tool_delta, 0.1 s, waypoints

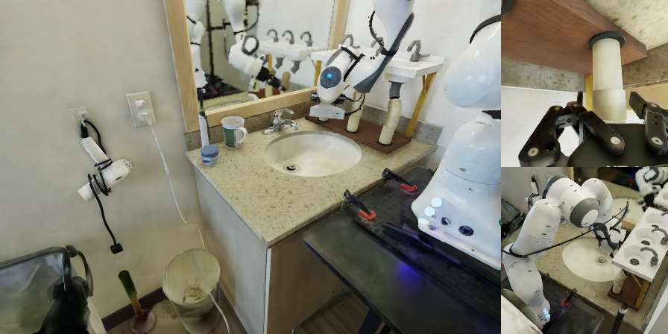R 350 374 1109, 26 52 81, -95 -1 31, 70. Camera 489, -1 55 84, 100 1 0

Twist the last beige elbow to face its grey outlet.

R499502499518499510499
